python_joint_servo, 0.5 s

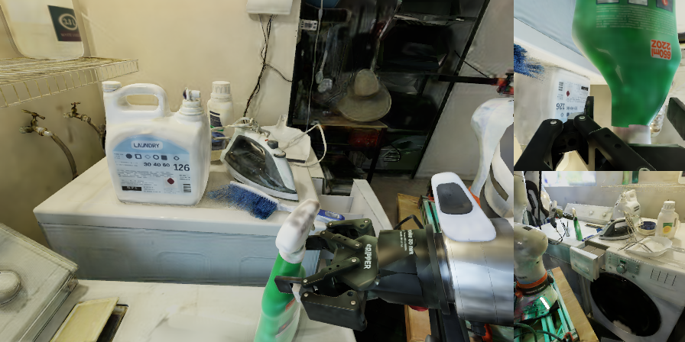R joints 34 12 37 -128 -90 115 130, 380 482 224, 89 -3 -45, 2 100 -4, 73. Camera 330 719 485, 36 -81 -47, -90 -43 4
arm.servo_j([0.587, 0.215, 0.648, -2.231, -1.567, 2.000, 2.276])
arm.gripper.move(0.073)

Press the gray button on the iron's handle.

arm.servo_j([0.626, 0.030, 0.716, -2.315, -1.373, 1.993, 2.204])
arm.gripper.move(0.080)
